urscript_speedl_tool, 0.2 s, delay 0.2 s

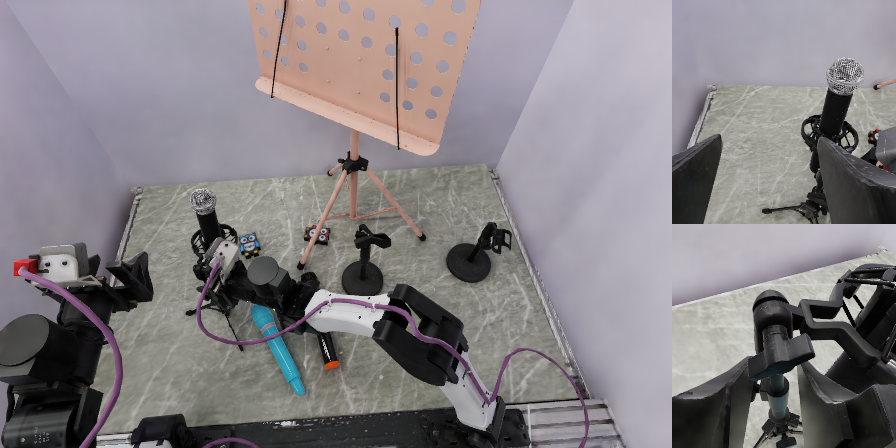R -291 733 365, -95 7 31, 32 0 95, 32. L -358 525 301, -10 0 100, 100 0 10, 71. Camera 924, -2 82 57, 100 2 0

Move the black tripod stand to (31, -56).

speedl(in_tool([-0.003, 0.001, -0.001, 0.01, -0.01, 0.00]), a=5) # right
rq_move(178) # right
speedl(in_tool([0.000, 0.000, 0.000, 0.00, 0.00, 0.00]), a=5) # left
rq_move(43) # left
